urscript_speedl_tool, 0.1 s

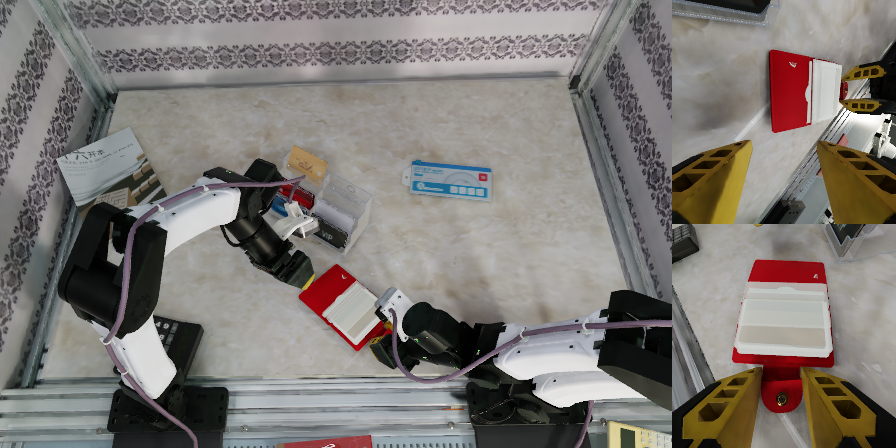R 53 923 283, -62 70 37, 63 16 76, 37. L -108 873 377, 46 84 -29, 64 -54 -55, 62. Camera 942, -3 87 49, 100 4 0

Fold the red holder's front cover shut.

speedl(in_tool([-0.004, 0.007, 0.000, 0.00, 0.00, 0.05]), a=5) # right
rq_move(182) # right
speedl(in_tool([-0.006, 0.005, -0.002, 0.00, 0.00, 0.00]), a=5) # left
rq_move(89) # left
